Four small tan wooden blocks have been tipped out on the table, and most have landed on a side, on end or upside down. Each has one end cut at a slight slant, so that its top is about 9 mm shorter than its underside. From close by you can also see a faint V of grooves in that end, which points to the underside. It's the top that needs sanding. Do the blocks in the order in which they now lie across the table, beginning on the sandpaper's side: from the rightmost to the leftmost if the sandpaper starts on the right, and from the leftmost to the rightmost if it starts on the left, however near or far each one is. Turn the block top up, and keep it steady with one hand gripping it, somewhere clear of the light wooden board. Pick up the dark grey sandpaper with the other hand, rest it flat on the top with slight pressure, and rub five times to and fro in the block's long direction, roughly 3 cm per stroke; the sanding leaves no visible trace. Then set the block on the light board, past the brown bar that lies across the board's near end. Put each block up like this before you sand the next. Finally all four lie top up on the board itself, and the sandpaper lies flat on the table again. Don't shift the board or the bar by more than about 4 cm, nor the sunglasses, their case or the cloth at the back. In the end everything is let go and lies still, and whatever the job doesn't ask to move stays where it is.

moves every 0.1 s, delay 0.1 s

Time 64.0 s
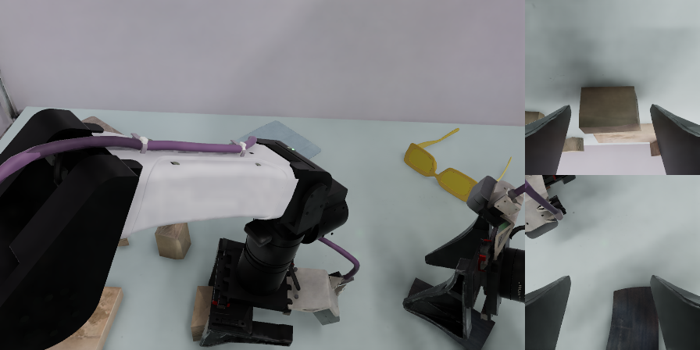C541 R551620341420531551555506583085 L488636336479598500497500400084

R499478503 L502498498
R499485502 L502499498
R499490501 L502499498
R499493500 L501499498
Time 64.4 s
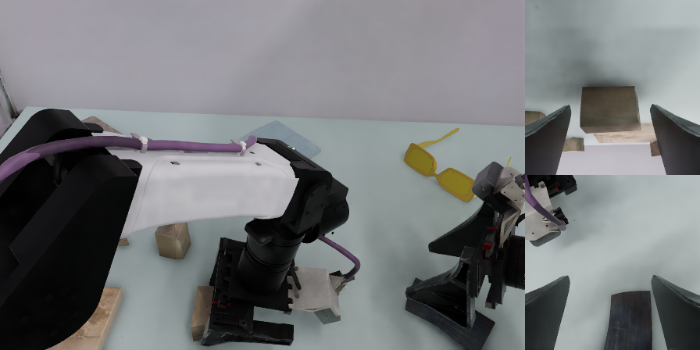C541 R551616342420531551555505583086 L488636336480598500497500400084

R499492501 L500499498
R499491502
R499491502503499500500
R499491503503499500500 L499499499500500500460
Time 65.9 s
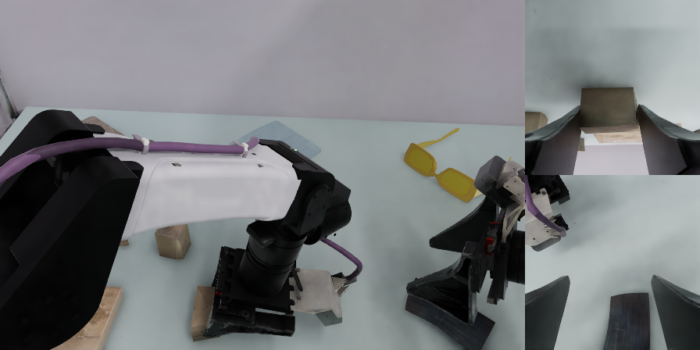C541 R551614342420530551555504584086 L489636335480598501496500400056

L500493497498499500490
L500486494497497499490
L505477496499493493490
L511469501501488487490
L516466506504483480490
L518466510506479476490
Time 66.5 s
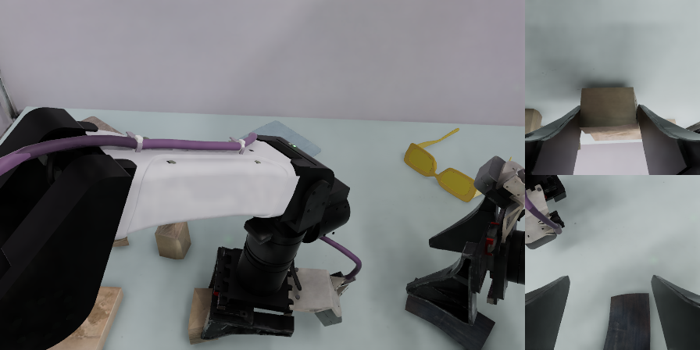C541 R551614342419530551555504584086 L489631333483599498500498400056

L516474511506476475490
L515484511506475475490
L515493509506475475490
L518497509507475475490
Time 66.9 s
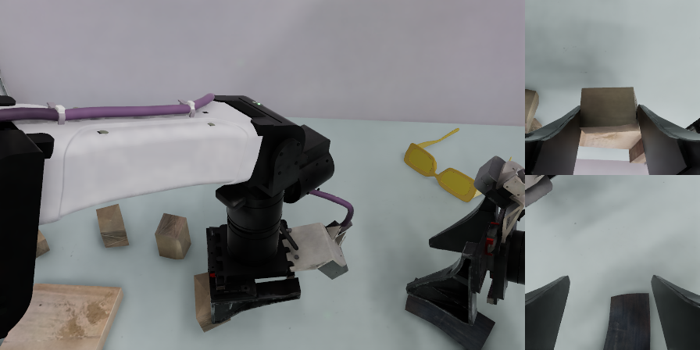C541 R551614342419530551555504584086 L491625335500600501517501402056

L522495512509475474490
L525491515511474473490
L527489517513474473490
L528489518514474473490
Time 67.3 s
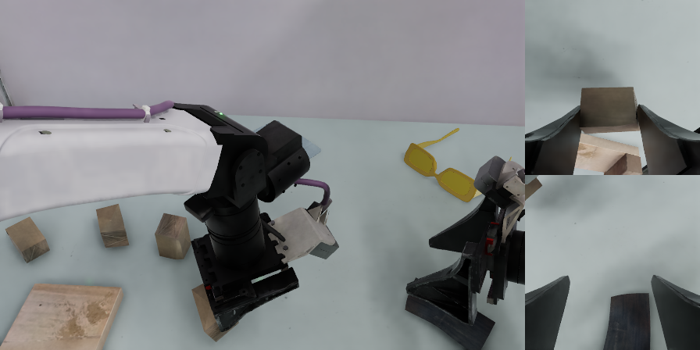C541 R551614342419530551555504584086 L492625334518598510540502408056

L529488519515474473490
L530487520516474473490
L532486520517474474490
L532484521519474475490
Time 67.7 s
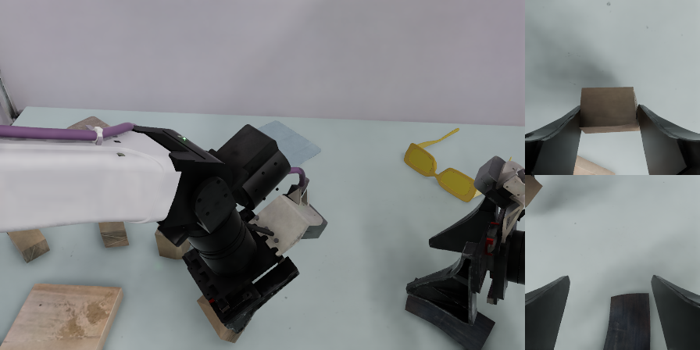C541 R551614342419530551555504584086 L494625334529593523557502418056

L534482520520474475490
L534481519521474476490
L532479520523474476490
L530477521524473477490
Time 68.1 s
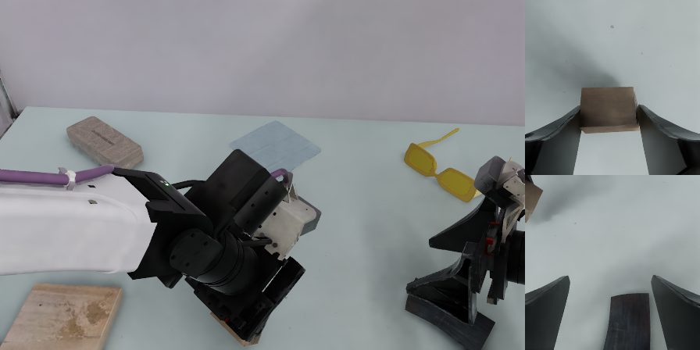C541 R551614342419530551555504584086 L499625333536584541572503431056

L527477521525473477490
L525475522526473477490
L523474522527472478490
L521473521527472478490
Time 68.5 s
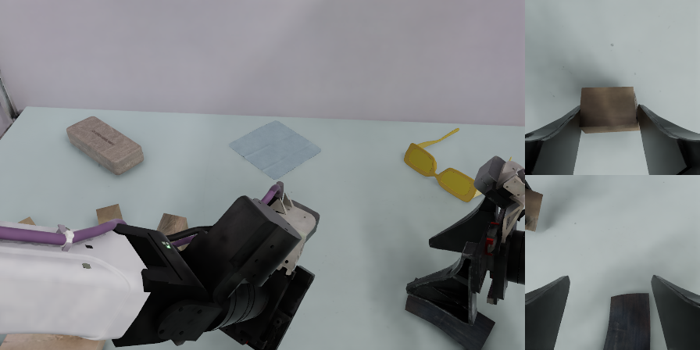C541 R551614342419530551555504584086 L502625332534571561584505447056

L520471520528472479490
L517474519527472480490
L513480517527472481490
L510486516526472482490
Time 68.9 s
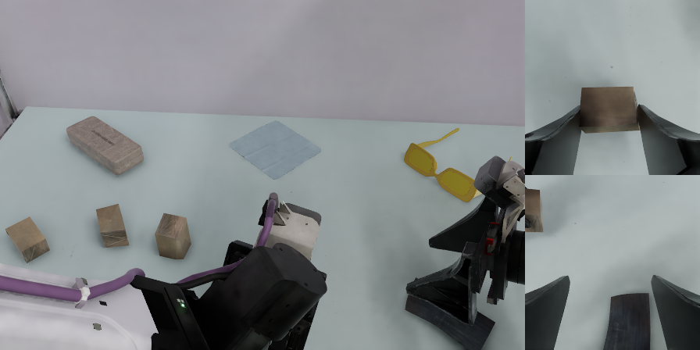C541 R551614342419530551555504584086 L507620333527549583594504467056

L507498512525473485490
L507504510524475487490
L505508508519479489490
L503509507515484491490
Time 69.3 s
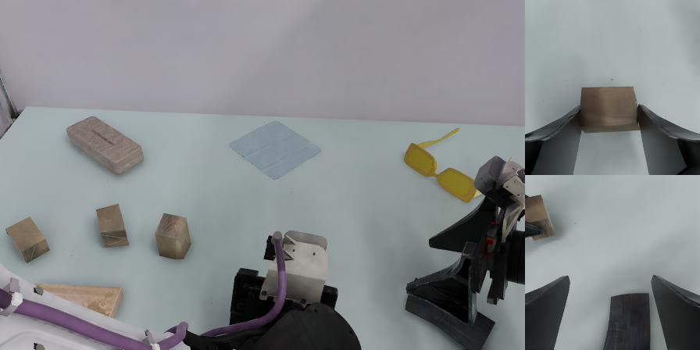C541 R551614342419530551555504584086 L509624332515533593598505483056

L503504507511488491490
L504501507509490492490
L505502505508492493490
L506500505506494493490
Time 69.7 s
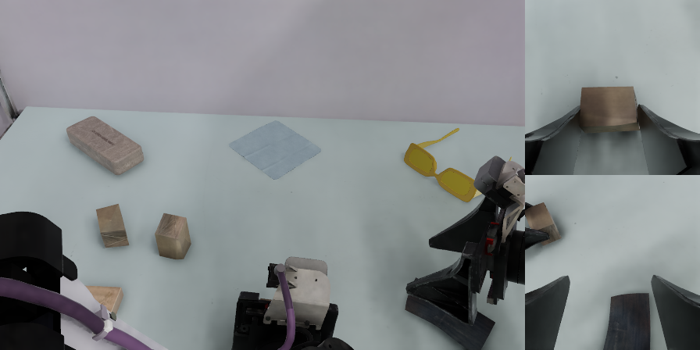C541 R551614342419530551555504584086 L508629332506526596599507492056

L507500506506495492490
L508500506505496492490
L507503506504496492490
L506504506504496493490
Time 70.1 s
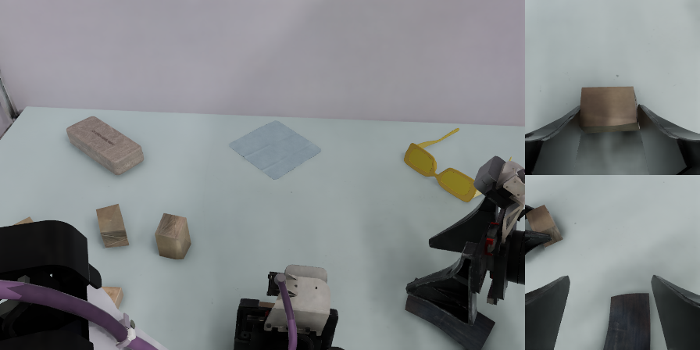C541 R551614342419530551555504584086 L508630332505524597600506493056

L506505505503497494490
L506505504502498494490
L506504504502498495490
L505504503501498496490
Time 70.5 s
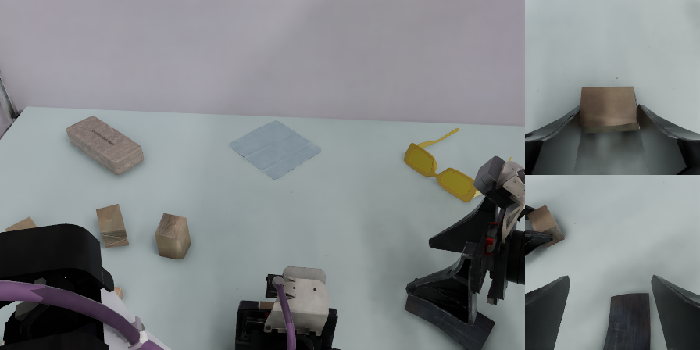C541 R551614342419530551555504584086 L508630333504522597600504495056

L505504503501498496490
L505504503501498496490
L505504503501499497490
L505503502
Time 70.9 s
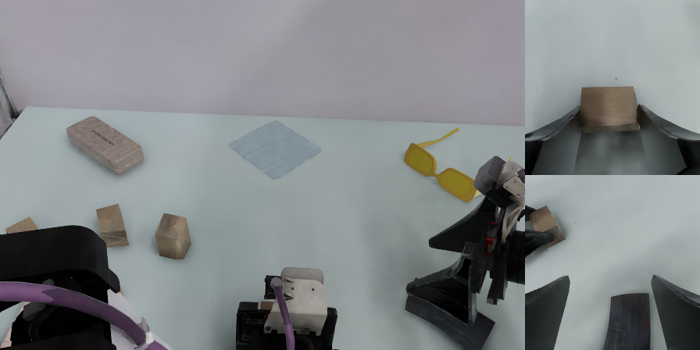C541 R551614342419530551555504584086 L509630333503520598600501497056

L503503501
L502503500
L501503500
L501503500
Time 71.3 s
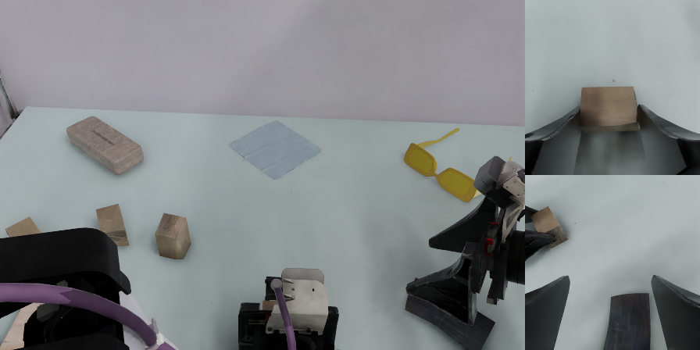C541 R551614342419530551555504584086 L509630334503520598600500497056

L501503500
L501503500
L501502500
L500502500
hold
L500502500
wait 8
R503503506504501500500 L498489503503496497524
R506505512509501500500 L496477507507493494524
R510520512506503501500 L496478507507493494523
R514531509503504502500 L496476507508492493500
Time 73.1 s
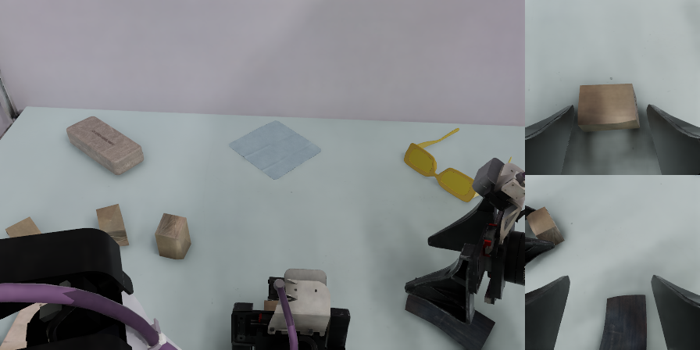C541 R551617344420528552555501584086 L510631333504521598600501495079

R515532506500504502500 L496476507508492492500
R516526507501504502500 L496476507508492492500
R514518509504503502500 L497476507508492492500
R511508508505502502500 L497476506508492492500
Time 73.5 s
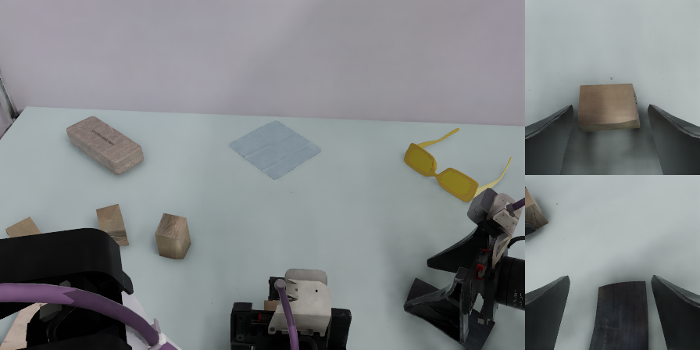C541 R554628344421529554557504582086 L510631333504521598600501496079

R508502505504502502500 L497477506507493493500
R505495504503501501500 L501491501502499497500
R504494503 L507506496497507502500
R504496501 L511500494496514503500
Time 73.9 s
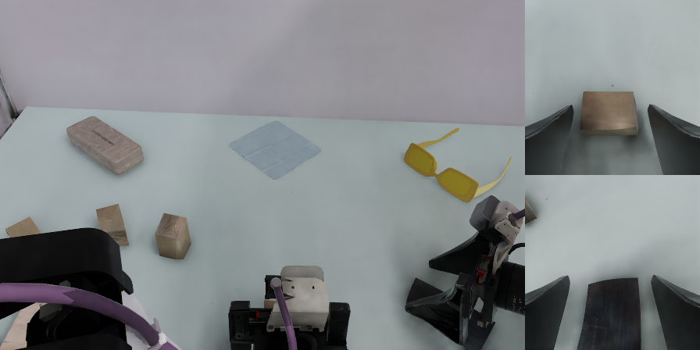C541 R556630346421527555558501581086 L510629334502517598600498498079

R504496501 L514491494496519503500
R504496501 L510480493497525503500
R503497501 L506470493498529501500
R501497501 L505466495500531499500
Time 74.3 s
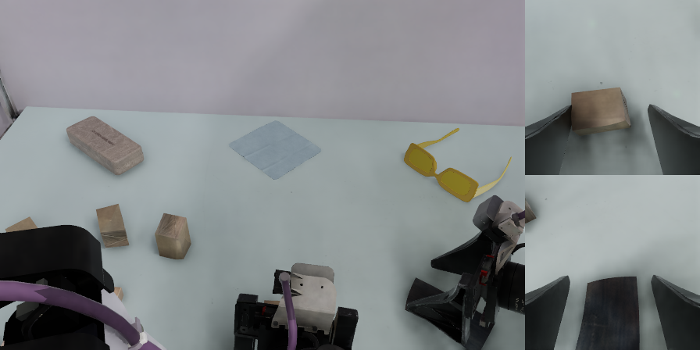C541 R557630346421527556558502581086 L512625333519521596598501481079

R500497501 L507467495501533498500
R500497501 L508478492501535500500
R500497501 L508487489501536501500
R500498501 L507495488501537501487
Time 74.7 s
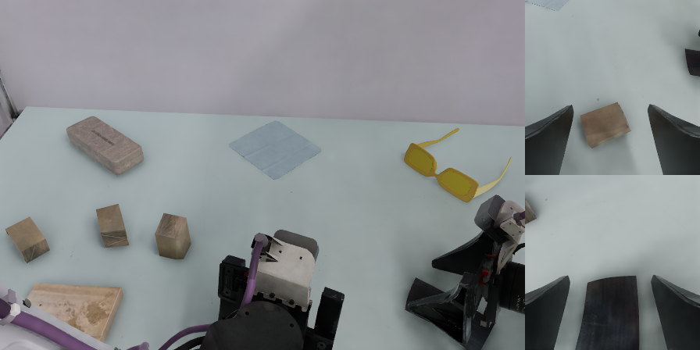C541 R557630346421526556558502581086 L511617334543520588590499456079

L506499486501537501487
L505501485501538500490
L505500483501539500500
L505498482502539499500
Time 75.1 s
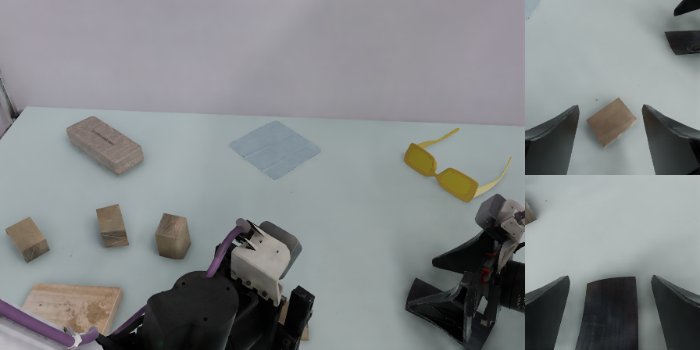C541 R557629346421526556558502581086 L510618334562523575577500437067

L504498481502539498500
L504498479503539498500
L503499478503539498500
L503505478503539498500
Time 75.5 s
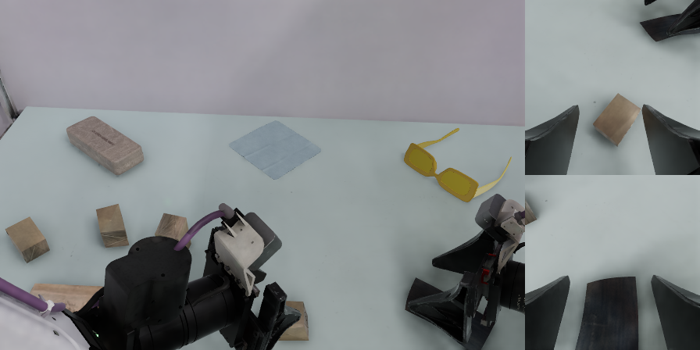C541 R557629346421526556558502581086 L508618335582522553554500416067

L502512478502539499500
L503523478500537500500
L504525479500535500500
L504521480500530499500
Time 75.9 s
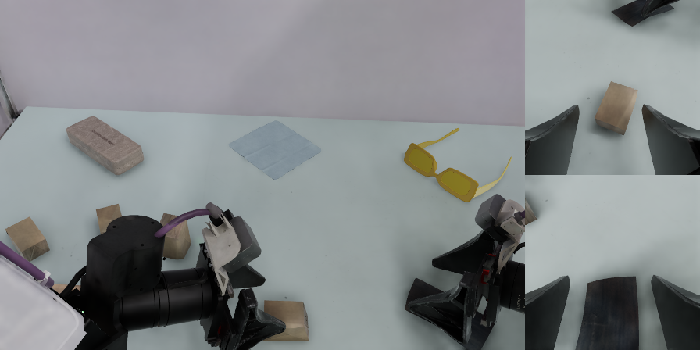C541 R557629346421526556558502581086 L506623334592523531532500405067

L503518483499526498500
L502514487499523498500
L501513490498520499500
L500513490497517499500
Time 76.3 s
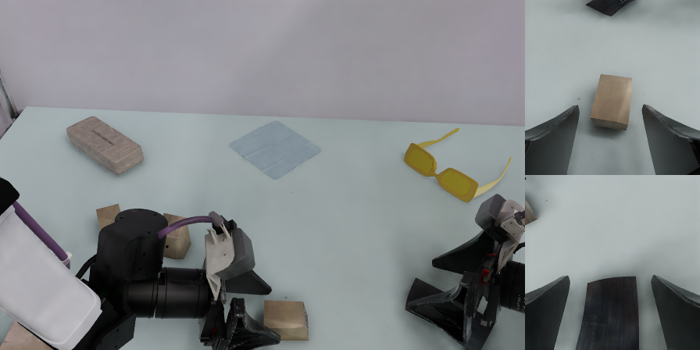C541 R557629346421526556558502581086 L507627334597522514514501401067

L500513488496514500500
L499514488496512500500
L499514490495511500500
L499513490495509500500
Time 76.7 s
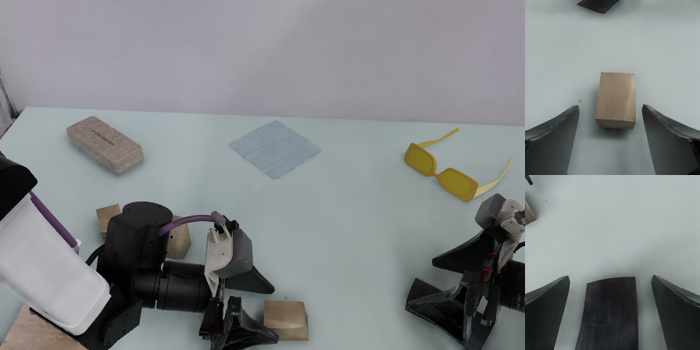C541 R557629346421526556558502581086 L507630335598521506505503400067

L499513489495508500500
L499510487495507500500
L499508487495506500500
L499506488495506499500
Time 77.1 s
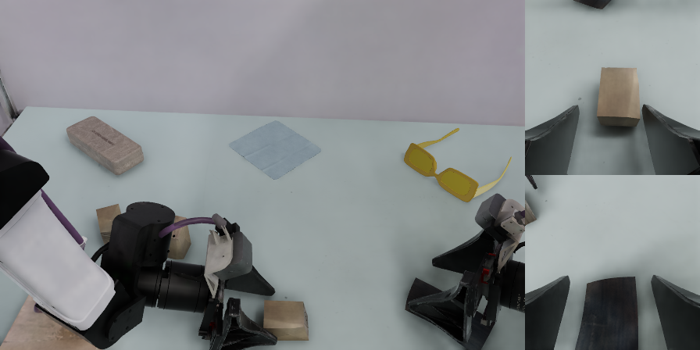C541 R557629346421526556558502581086 L507632335598522503503503400067

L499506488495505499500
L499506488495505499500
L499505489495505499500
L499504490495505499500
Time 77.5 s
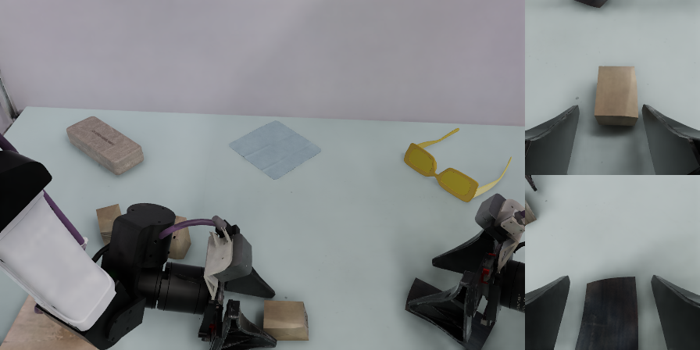C541 R557629346421526556558502581086 L507632334598521502502502400067

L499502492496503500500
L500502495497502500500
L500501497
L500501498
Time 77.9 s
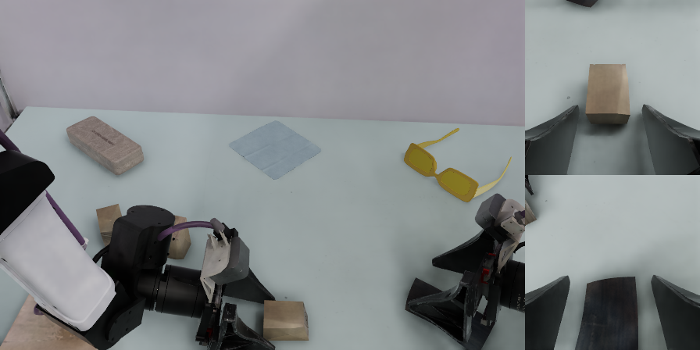C541 R557629346421526556558502581086 L507633332598521498498499400067

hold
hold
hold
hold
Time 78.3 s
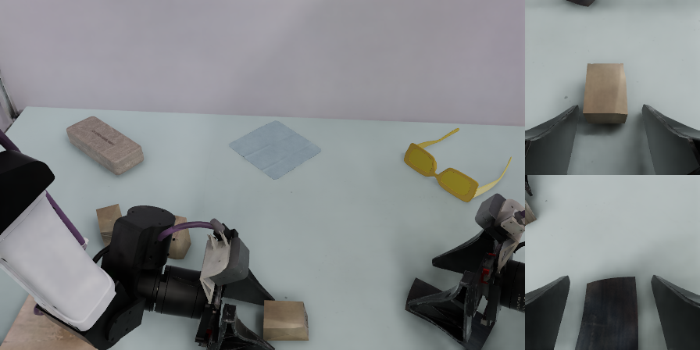C541 R557629346421526556558502581086 L507633332598521497498498400067

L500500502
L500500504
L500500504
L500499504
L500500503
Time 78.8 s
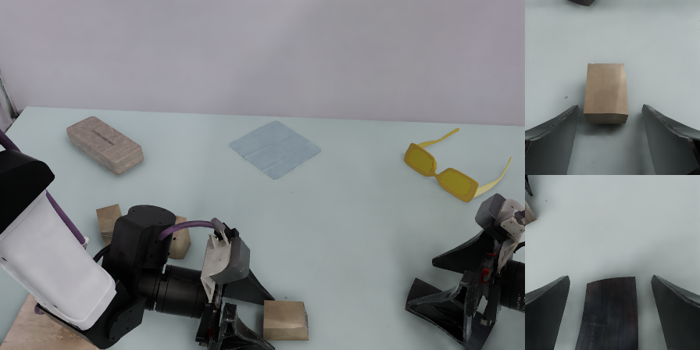C541 R557629346421526556558502581086 L507633332598521497498498400067

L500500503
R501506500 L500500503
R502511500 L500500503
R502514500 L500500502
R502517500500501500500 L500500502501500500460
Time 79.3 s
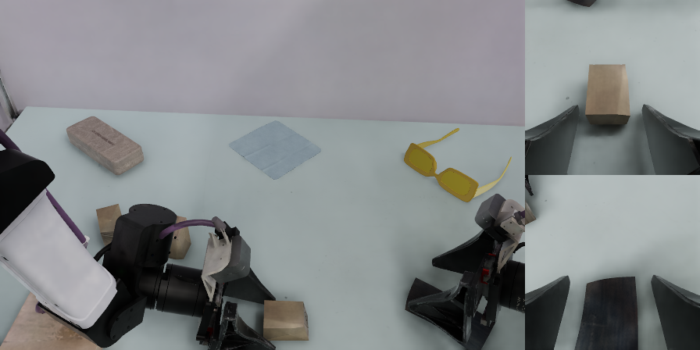C541 R557630346421526556558502581086 L507633333598521497498498400067

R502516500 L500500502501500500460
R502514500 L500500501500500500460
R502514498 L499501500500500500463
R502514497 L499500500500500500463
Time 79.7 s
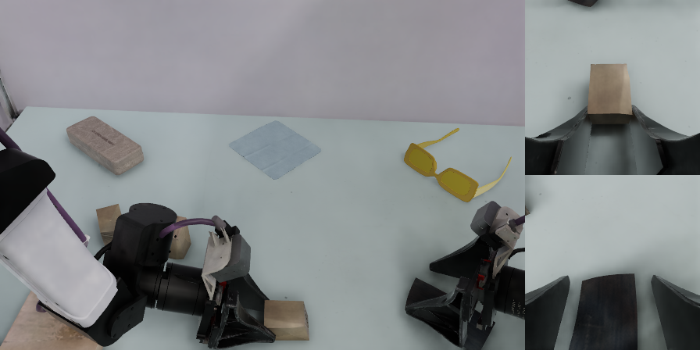C541 R557633347421526556558502581086 L507633333598521498498498400038

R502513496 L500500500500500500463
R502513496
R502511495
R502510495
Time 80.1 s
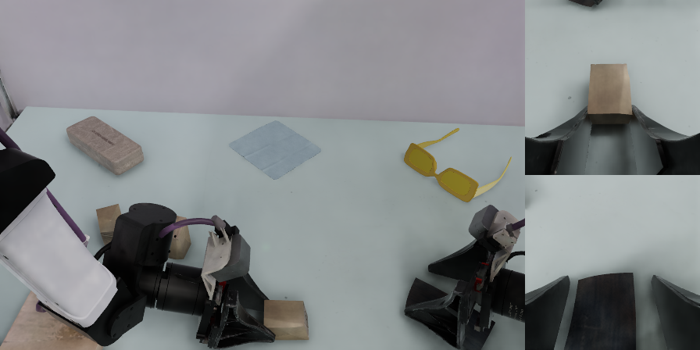C541 R557635347421526556558501581086 L507633333598521498498498400038

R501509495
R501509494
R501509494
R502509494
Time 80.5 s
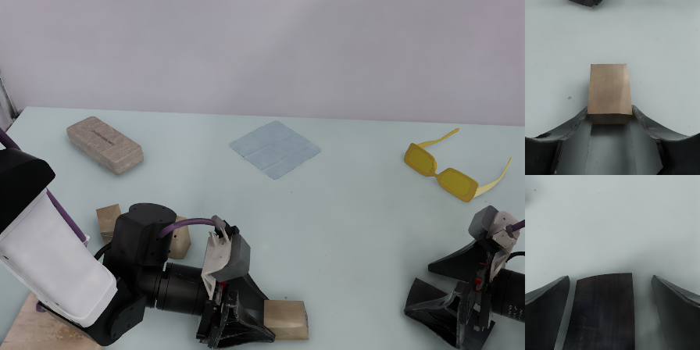C541 R557635348422525557558500581086 L507633333598521498498498400038

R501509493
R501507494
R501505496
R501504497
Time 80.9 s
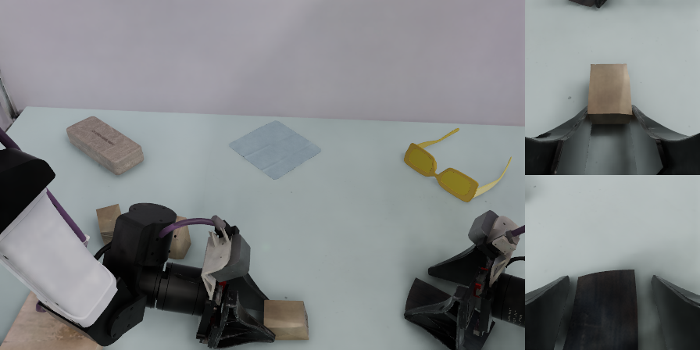C541 R557636347422525557559499581086 L507633333598521498498498400038

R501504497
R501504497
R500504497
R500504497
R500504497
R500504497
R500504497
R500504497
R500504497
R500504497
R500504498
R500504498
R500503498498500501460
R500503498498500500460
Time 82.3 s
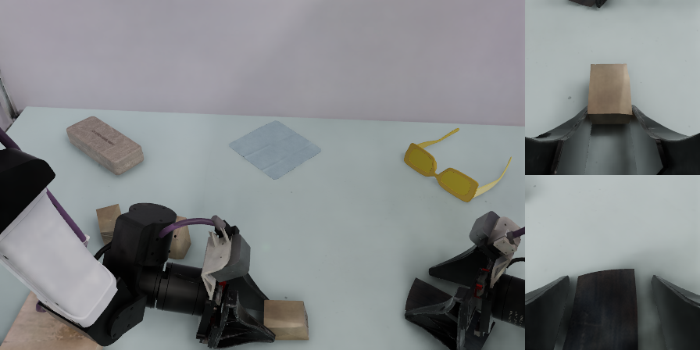C541 R557636347422525557559499581082 L507633333598521498498498400038

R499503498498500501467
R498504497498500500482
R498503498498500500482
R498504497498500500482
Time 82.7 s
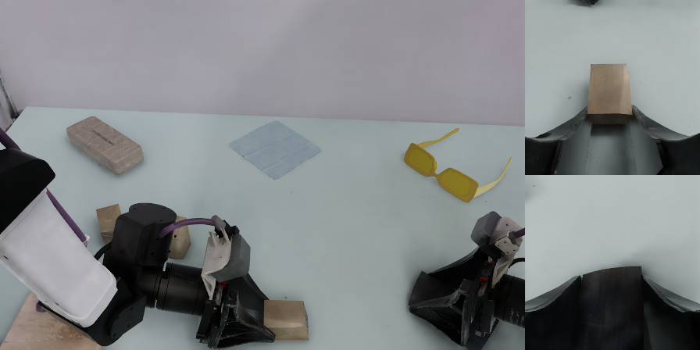C541 R558636347422525557559500581062 L507633333598521498498498400038

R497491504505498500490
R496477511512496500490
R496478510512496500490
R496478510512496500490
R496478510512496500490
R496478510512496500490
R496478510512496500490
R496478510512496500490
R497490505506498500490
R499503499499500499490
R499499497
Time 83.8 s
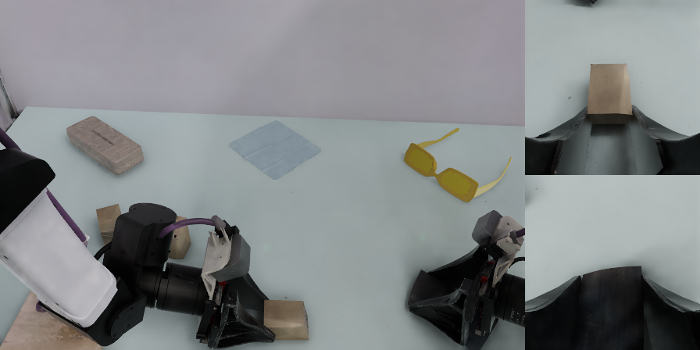C541 R557636347421524557558500581062 L507633333598521498498498400038

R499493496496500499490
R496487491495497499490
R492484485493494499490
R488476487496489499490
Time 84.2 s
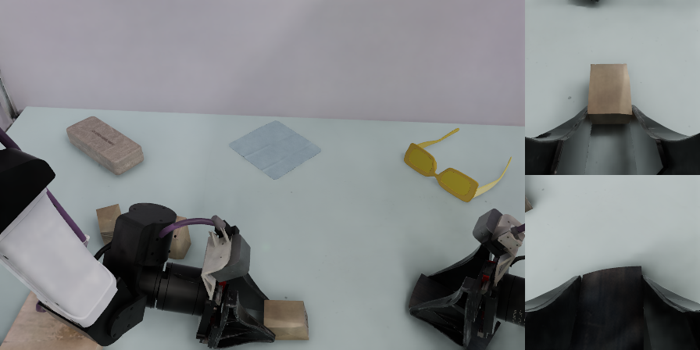C541 R557634344421527555558505581062 L507633333598521498498498400038

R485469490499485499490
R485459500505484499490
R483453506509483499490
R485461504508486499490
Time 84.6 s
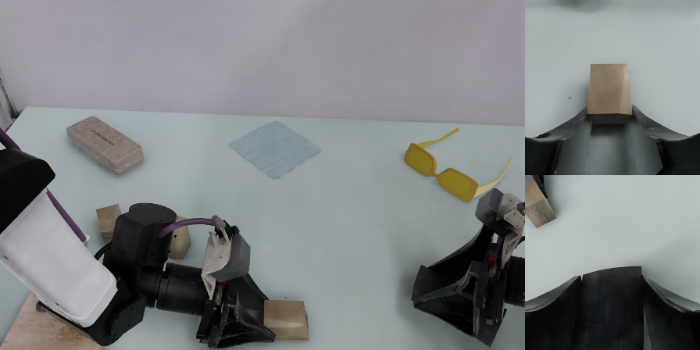C541 R555625343416528547551507586062 L507633333598521498498498400038

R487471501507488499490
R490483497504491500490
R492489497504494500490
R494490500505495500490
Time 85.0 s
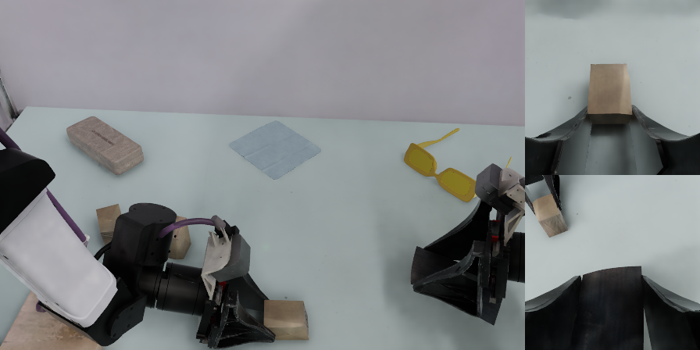C541 R553619343413528540543505590062 L507633333598521498498498400038

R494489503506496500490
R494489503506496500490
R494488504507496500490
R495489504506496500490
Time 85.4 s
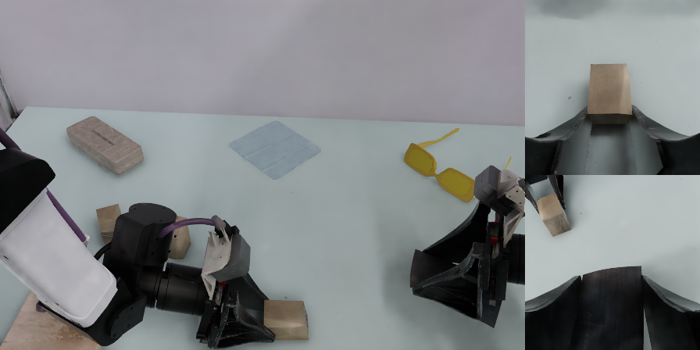C541 R552619343412528539542505590062 L507633333598521498498498400038

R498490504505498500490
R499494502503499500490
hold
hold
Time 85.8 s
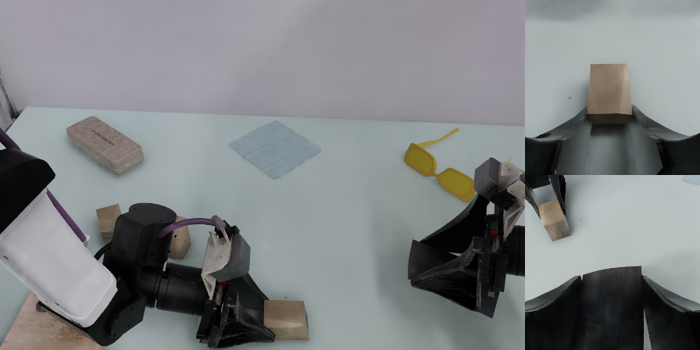C541 R551616344411526538540500592062 L507633333598521498498498400038

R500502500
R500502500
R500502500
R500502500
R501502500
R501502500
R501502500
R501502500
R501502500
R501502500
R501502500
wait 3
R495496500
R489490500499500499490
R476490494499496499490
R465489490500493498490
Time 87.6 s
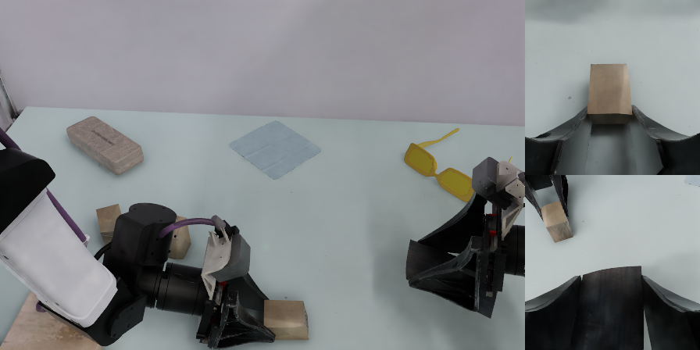C541 R549616344411526537538501592062 L507633333598521498498498400038

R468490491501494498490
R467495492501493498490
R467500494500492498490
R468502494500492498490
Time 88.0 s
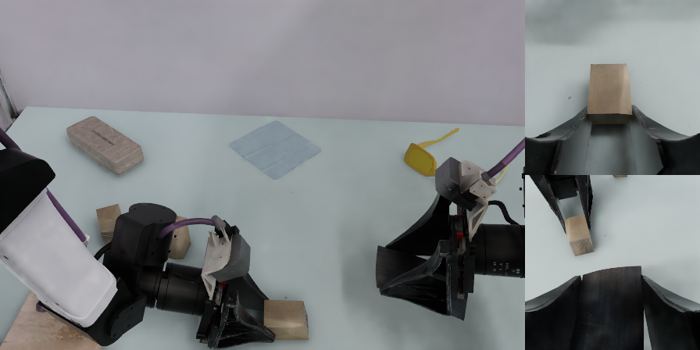C541 R537614339407526525526502596062 L507633333598521498498498400038

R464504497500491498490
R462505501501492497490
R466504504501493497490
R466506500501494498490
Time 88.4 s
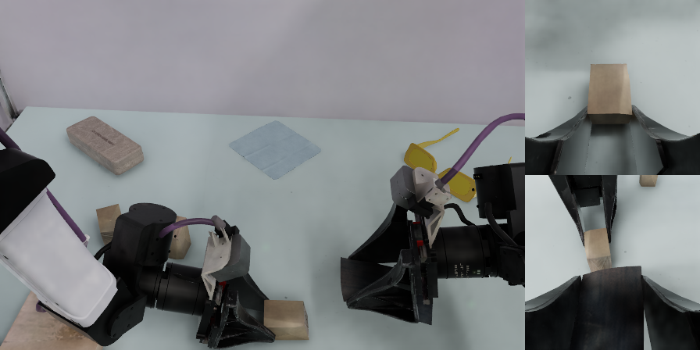C541 R526616336405527513515503599061 L507633333598521498498498400038

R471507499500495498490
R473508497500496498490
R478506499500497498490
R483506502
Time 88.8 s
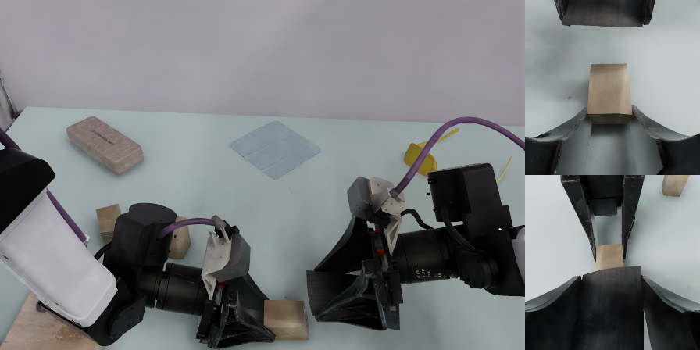C541 R517619333404528504505504600061 L507633333598521498498498400038

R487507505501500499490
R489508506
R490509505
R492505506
